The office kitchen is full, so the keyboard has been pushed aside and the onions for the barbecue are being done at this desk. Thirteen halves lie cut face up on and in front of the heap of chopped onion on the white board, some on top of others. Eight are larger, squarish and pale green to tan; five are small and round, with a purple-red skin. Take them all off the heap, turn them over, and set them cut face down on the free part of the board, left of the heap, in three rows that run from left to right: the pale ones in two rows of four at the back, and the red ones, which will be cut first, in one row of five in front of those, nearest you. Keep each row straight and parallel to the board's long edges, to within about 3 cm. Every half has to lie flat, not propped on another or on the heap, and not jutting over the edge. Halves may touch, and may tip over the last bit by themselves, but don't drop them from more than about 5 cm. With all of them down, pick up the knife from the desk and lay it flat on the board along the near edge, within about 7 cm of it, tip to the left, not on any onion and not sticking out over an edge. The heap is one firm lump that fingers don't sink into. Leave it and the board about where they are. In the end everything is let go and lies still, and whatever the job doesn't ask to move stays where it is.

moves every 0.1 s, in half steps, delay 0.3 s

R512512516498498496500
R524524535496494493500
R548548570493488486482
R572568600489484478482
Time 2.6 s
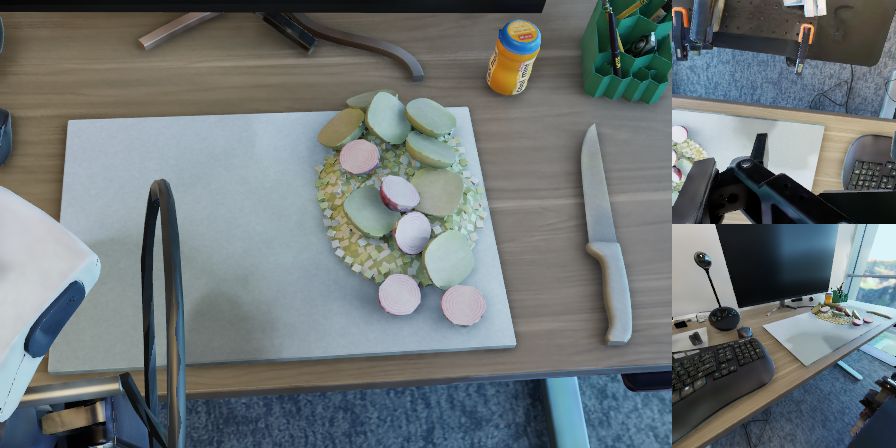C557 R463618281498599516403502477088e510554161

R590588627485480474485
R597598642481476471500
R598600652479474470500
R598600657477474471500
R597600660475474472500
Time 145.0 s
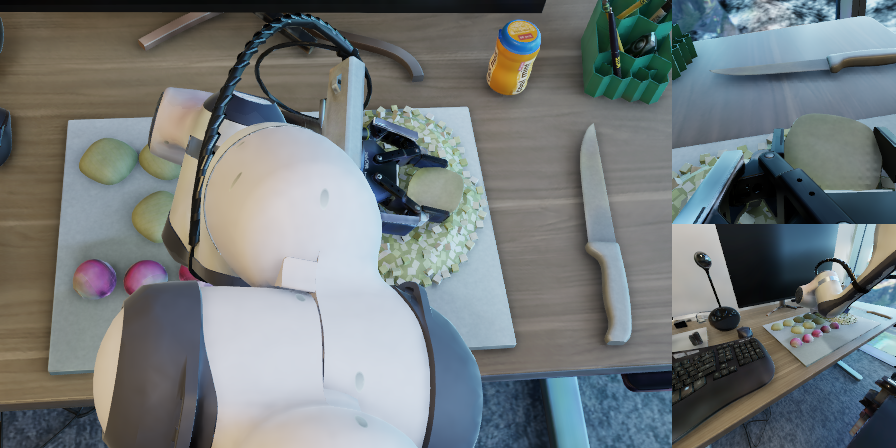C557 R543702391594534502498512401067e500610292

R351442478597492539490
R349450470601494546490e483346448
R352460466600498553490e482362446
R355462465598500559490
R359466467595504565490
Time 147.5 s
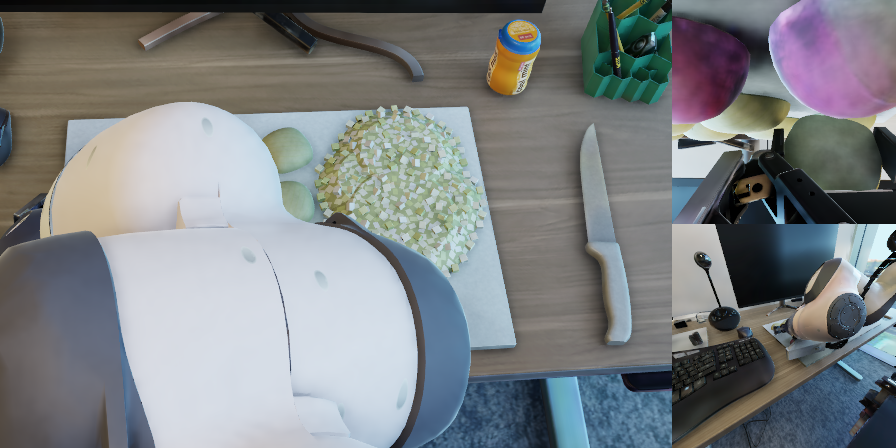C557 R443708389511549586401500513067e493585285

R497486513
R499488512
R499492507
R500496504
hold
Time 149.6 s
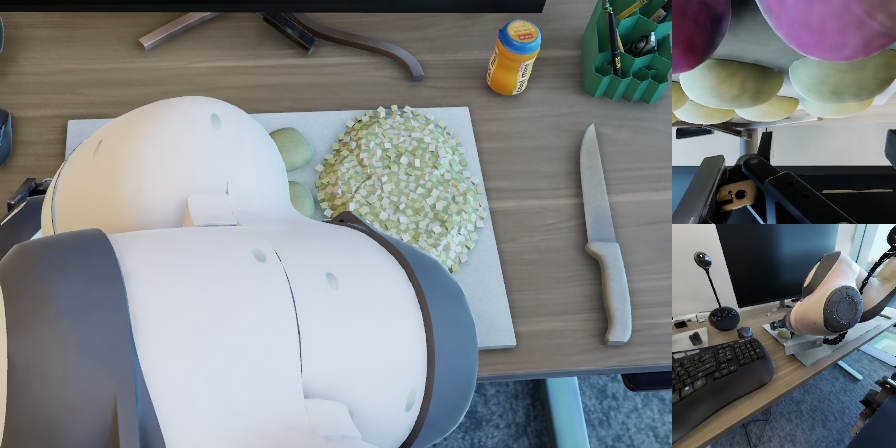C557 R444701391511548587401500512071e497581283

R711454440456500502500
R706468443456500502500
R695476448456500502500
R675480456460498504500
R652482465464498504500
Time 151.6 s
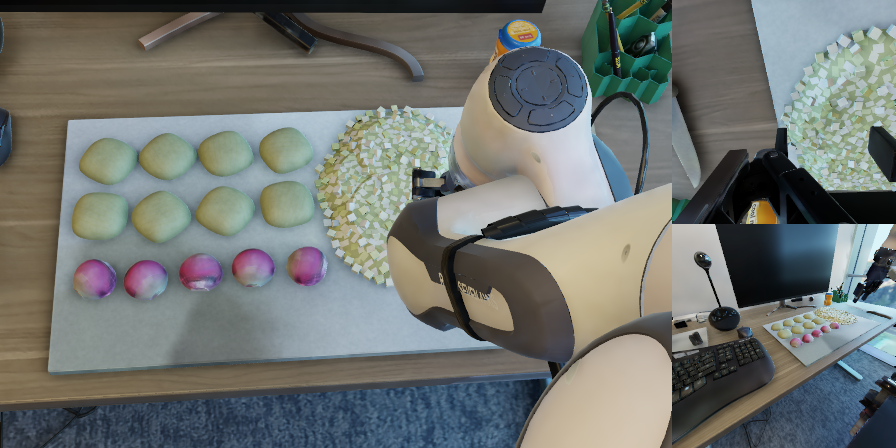C557 R554690374506596528400506504062e544568259

R654542513470498511500
R637550515473500509500
R597560519481502507500
R563566523487502506500
R528550524493502504500
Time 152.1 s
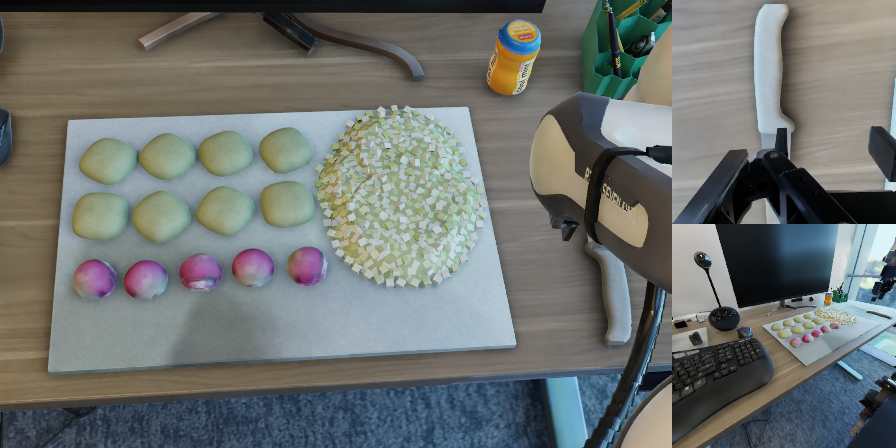C557 R587695370502600505400502500062e554582261

R511528522
R506506517
R506494513
R506490508
R503492505
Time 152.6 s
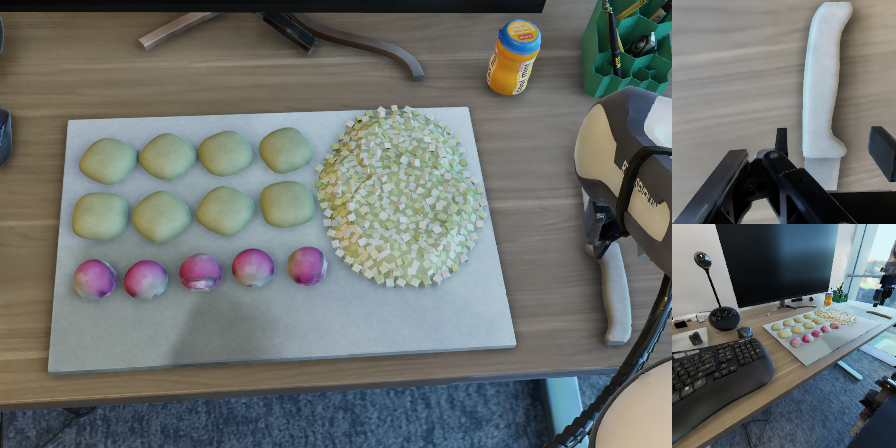C557 R594704372499600500400499499062e556595266

hold
hold
R500504496
R500504496
hold
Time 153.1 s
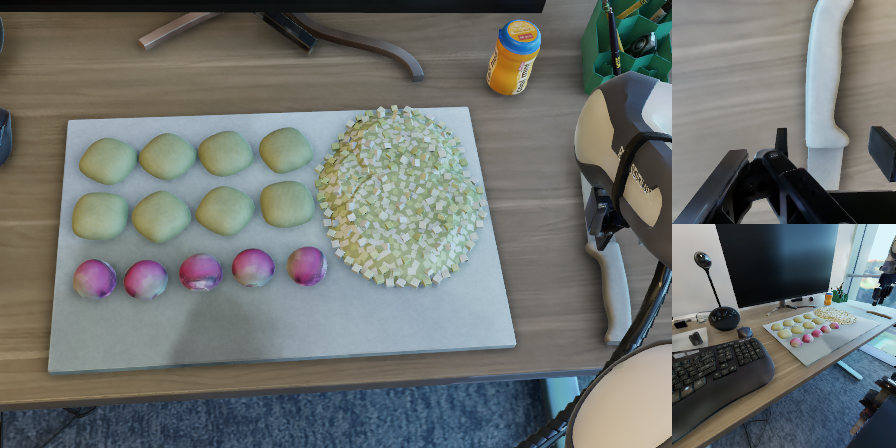C557 R595703374500600500400500500062e555596268

hold
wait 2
R496518496
R493536490
R496548491
R497554495
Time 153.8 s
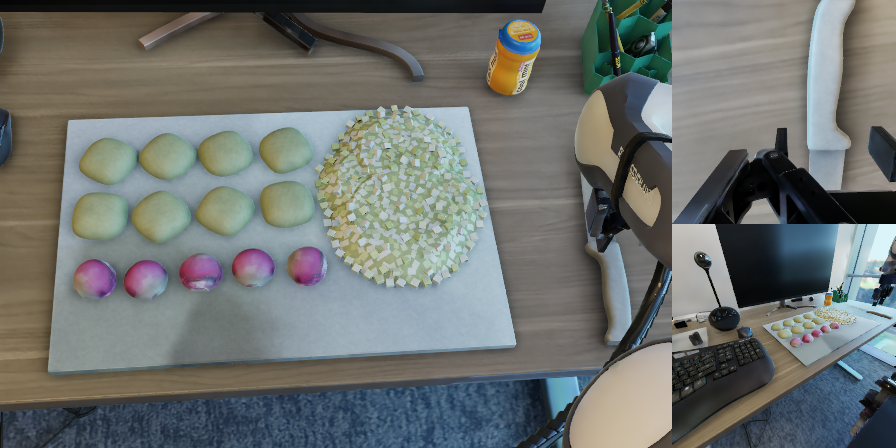C557 R595703373500600499400500501062e555597268

R503548501
R504540504
R506528508504498496500
R507520510504498496500
R508512512504498496500
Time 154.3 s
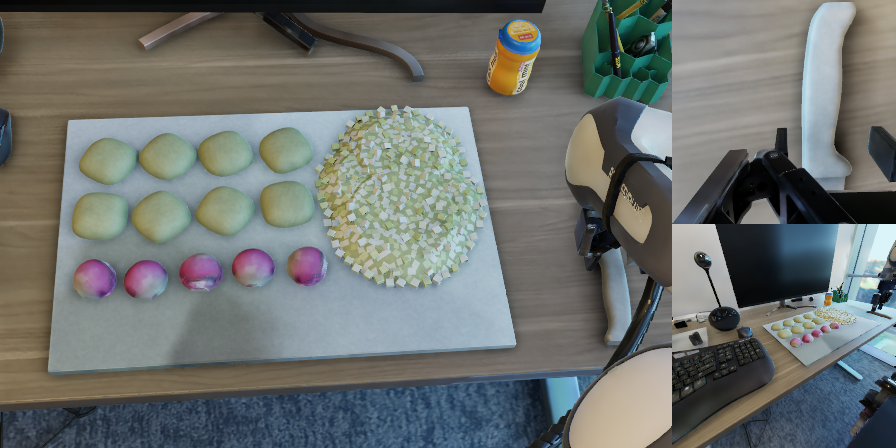C557 R593712371498600498400498501062e555599269

R510506511504498494500
R511504513504500494500
R511502513504500494500
R512502512504500494500
R512502512504500494500
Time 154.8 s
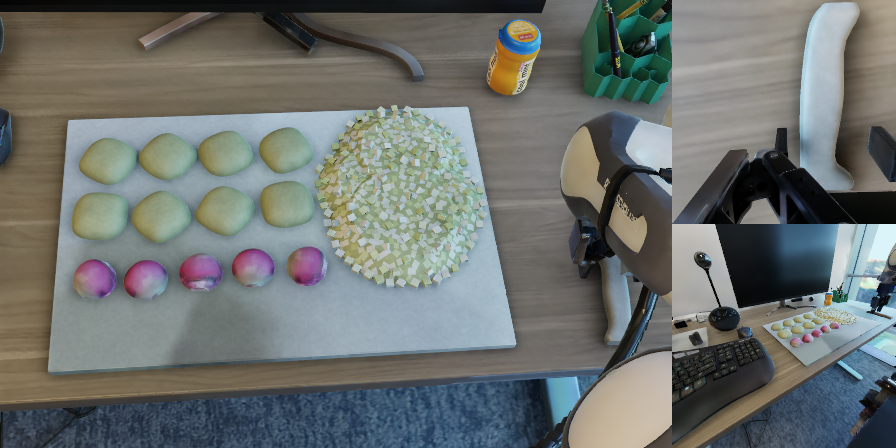C557 R593714370497600498400497500062e556601269

R510502511504500494460
R506502508503500496460
R503502505501500497460
R503500501502502499460
R500482500500502500462
R497464499500500500471
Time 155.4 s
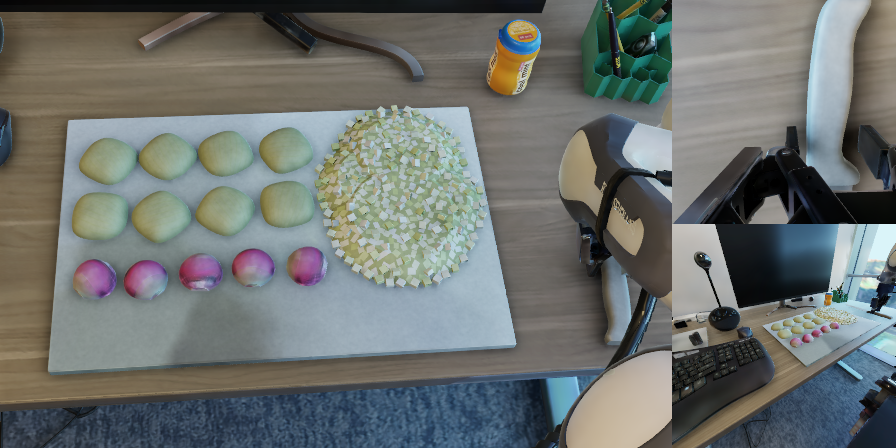C557 R594714372500600499400500499038e556601269

R471434492500486500471
R446406485500472500471
R395396467498442501490
R355396447496420502490
R326414428496404500490
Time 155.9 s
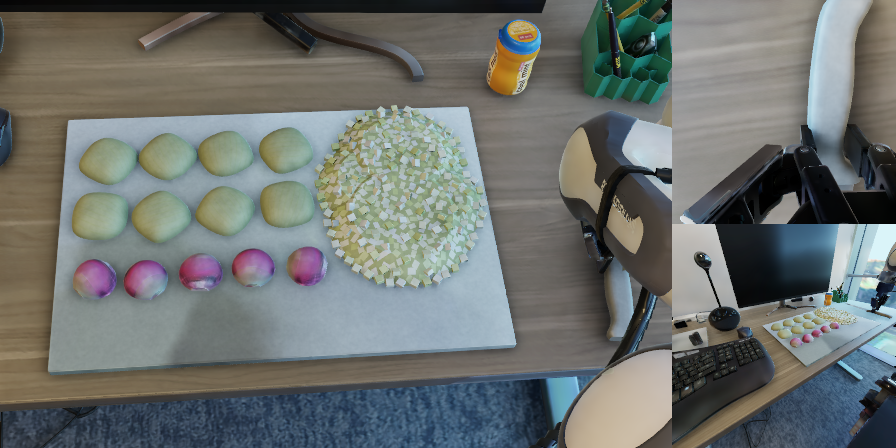C557 R593711374501600501400501496029e555598268

R313432414496396500490e466354436
R311454406496392500490e460368442
R313466403496390497490
R316476404496390497490
R321480408498388496490
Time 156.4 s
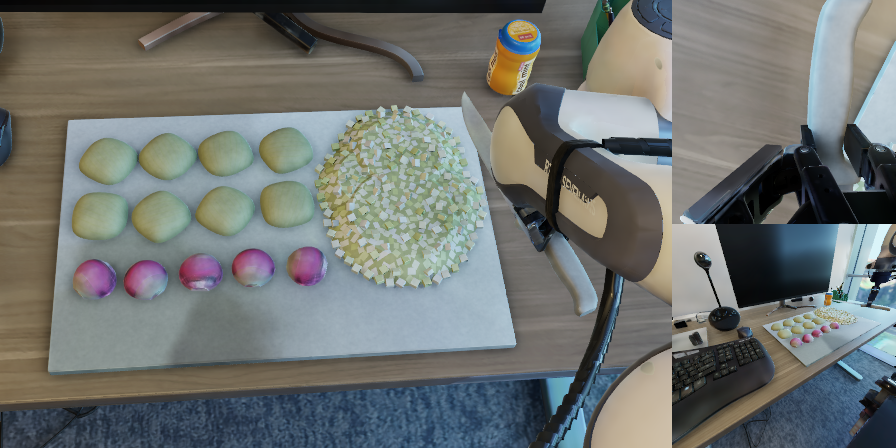C557 R564699371499600501416500445029e552582264

R328492413499390498490
R335500419501394497490
R362512428501408497490e468458489
R382520438501420497490e470470497
R418526451501438497490
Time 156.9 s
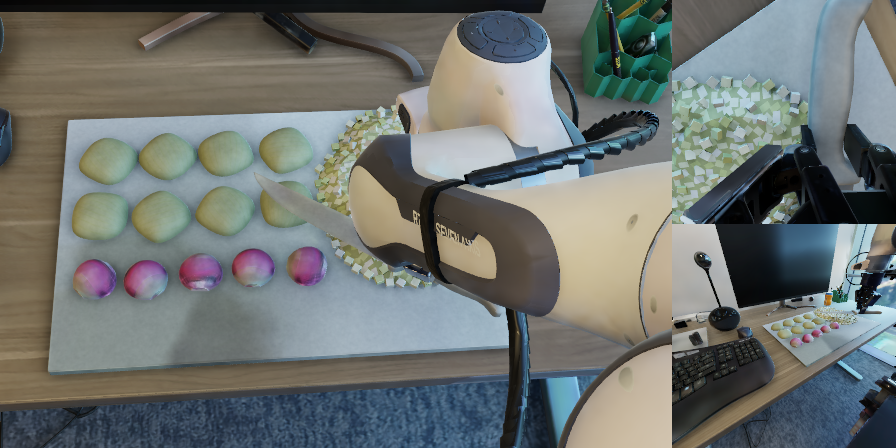C557 R529700360499600499469499405029e546572261

R442528464503452496490
R471530477503468496490
R486530485502480499490
R493526490502488499490
R496520496502490499490
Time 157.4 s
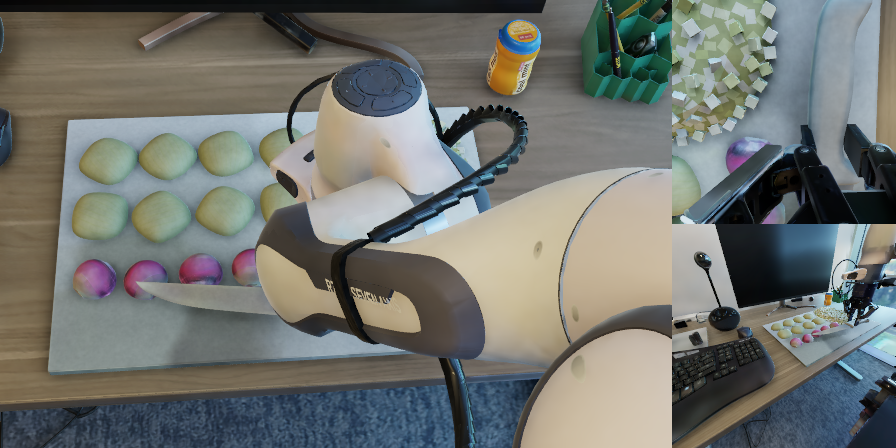C557 R511707353500600499505499400029e543572263

R496510497502492499490
R496500500502494499490
R496492502
R496492502
R496492502
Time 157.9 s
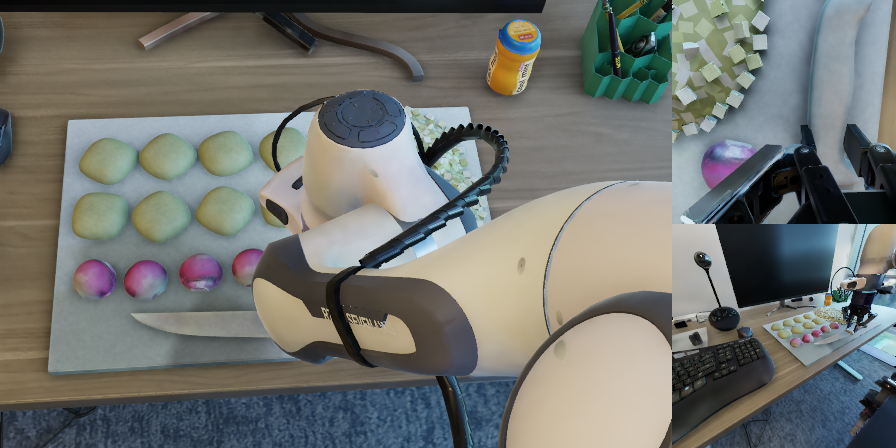C557 R511712351500600499508499400029e543574265

R496492502
R498492501
R500492500
R502492499
R504492498
R504492498
R504492498
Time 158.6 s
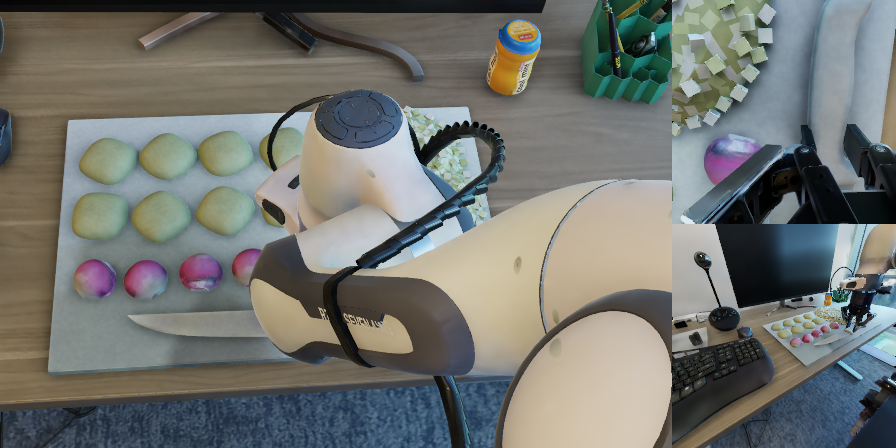C557 R510712352500600500510500401029e543574265

R503494496
R502496495
R499498494
R499500494
R499500494
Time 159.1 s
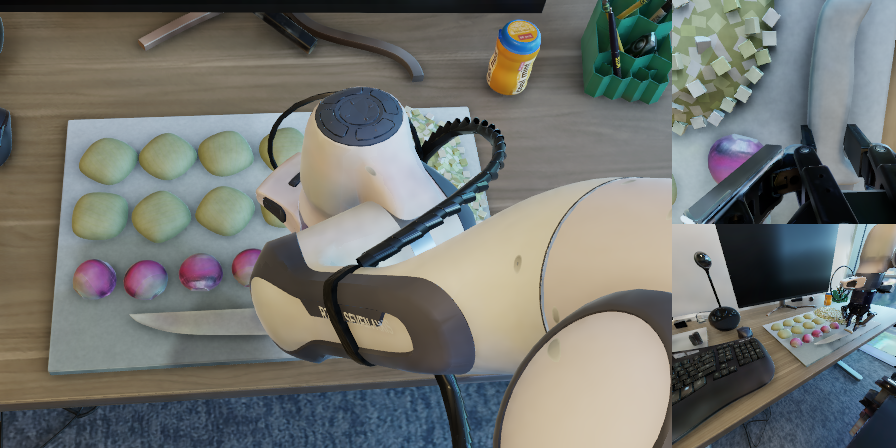C557 R510711353500600500511500401029e543574265

R498500496
hold
hold
hold
R499500498499500503518
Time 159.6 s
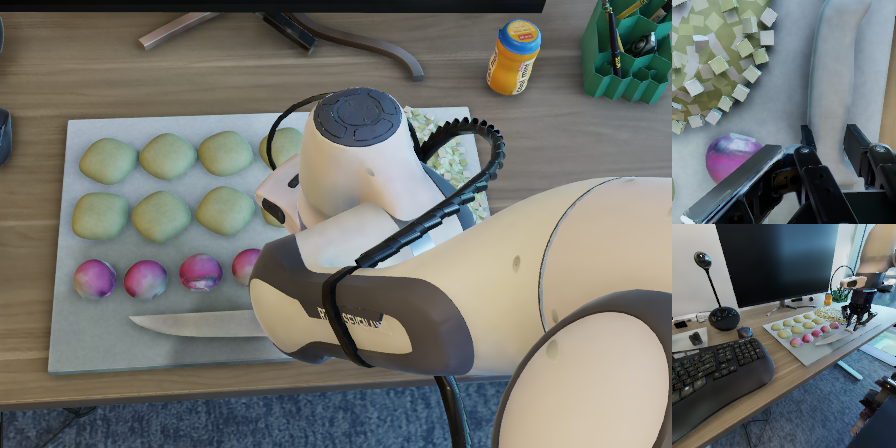C557 R510711352500600500511500401029e542573265

R499500498499500503518
R499500498500500500518
R500500500500500500511
R499482498
R499466498
R499426498498500501513
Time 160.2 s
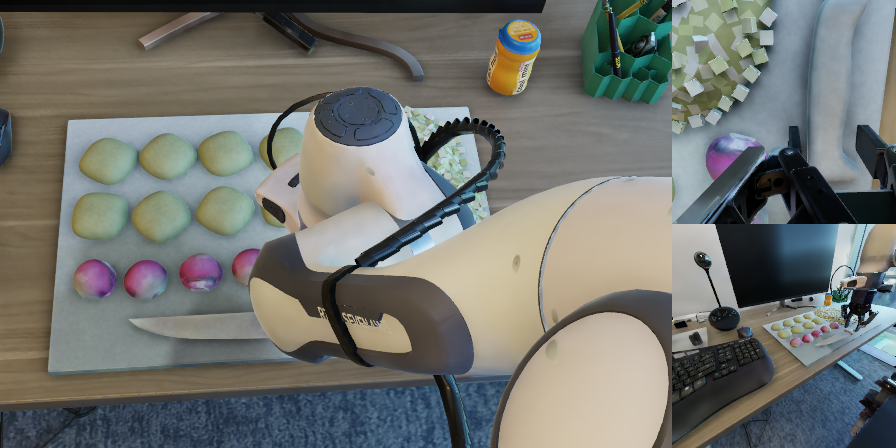C557 R510711352500600500511500401047e542572264

R500390496498500501513
R503372492497498499511
R506368490
R508394485
R508420485e471448459
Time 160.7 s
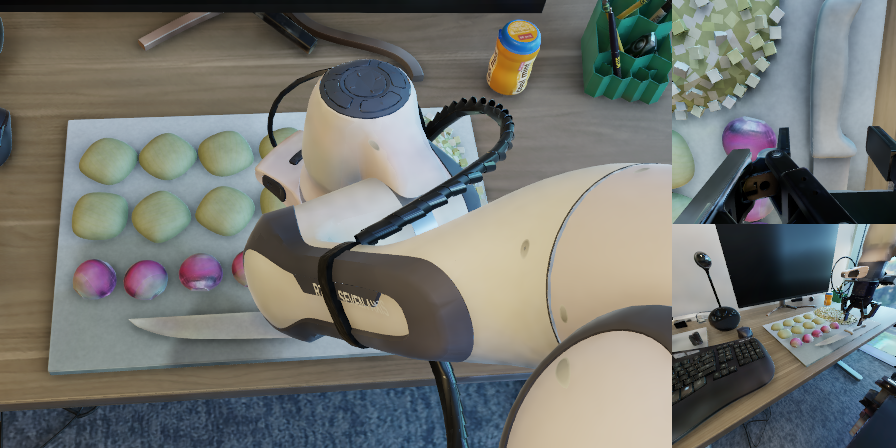C557 R509699354498600501510501400060e541567261

R506454486e480468474
R506478490
R505490493
R504496496
R505496497
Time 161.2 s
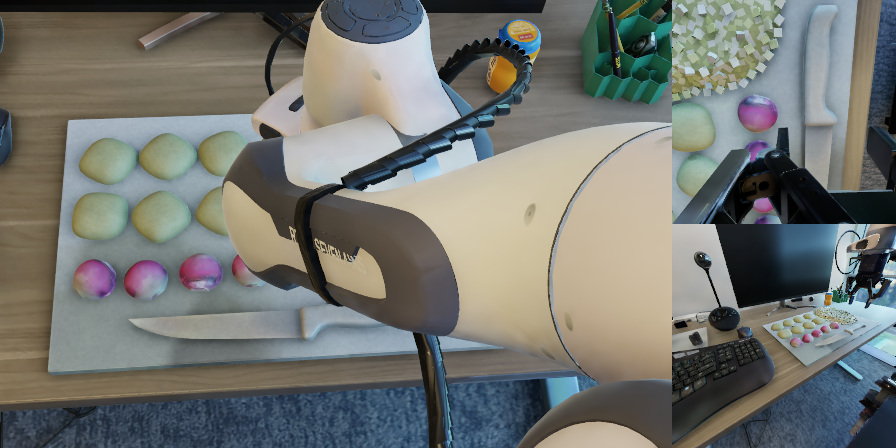C557 R510684352500600500511501401061e537558254

R504494498
R503494501
R501494502
R499496503
R500498504
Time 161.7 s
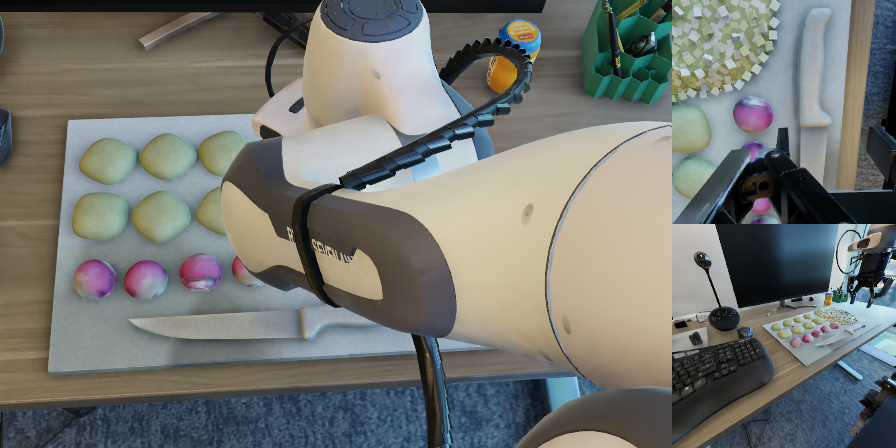C557 R510684351500600500511500401061e537558253

R500500504
R500500504
hold
hold
hold
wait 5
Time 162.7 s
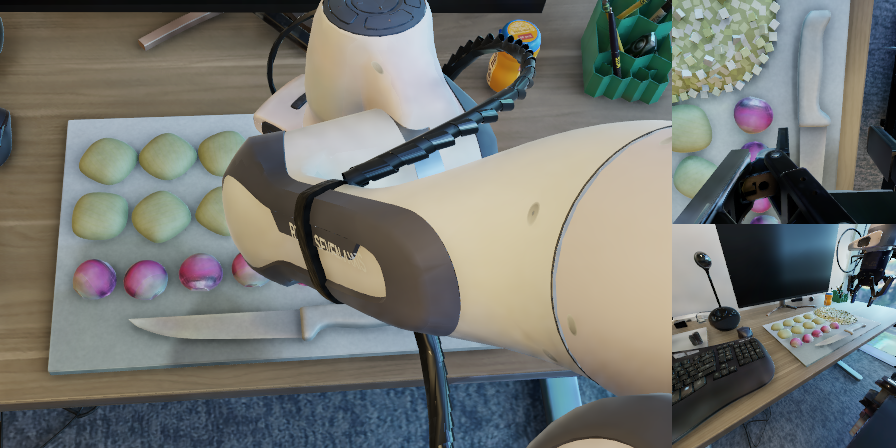C557 R511683352500600499511499401061e537558253

hold
hold
hold
hold
hold
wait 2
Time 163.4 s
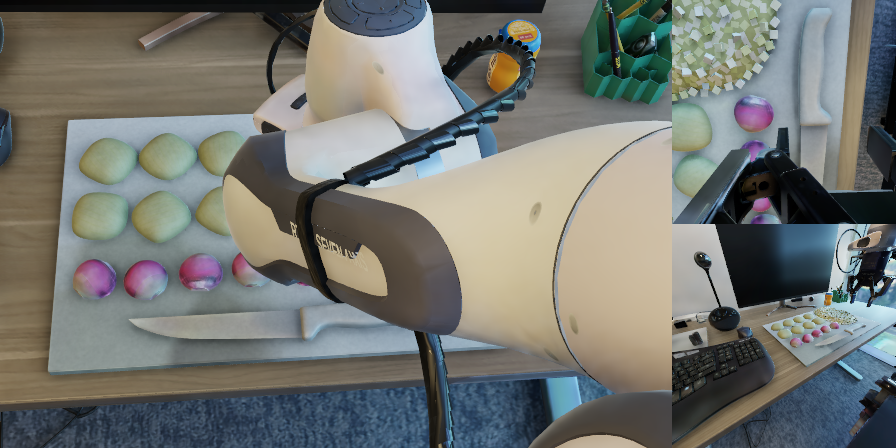C557 R510683352499600499511499401061e537558253

done
